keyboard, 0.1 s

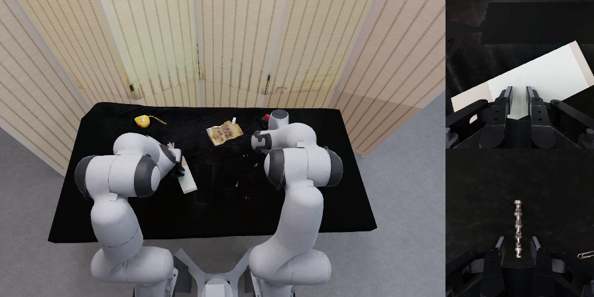R 265 1246 656, 7 99 -10, -81 0 -58, 35. L -220 1242 563, 36 93 2, -2 3 -100, 20. Camera 1268, 0 87 49, 100 1 0

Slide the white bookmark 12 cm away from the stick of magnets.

R> x1 L> a3 x1
